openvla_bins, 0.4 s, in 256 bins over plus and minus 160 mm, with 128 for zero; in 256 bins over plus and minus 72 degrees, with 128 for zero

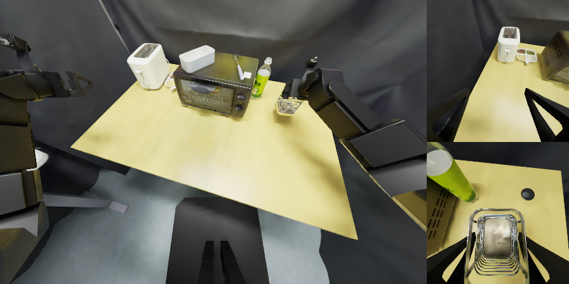R 354 -209 535, 9 -11 99, 99 14 -8, 76. L -472 -202 407, 1 -50 86, 100 1 -1, 100. Base. Camera 500, 0 -50 -87

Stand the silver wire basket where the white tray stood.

55 168 101 130 121 115 181 128 128 128 128 128 128 255 128 128 128
